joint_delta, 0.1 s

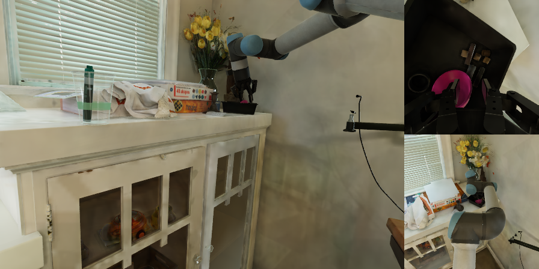R joints -226 -24 35 -106 -111 4, 654 -609 451, -20 -31 -93, -74 -57 35, 34. Camera 389 492 466, 40 -90 -17, -91 -42 6

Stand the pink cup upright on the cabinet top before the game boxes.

R499503495506502499466
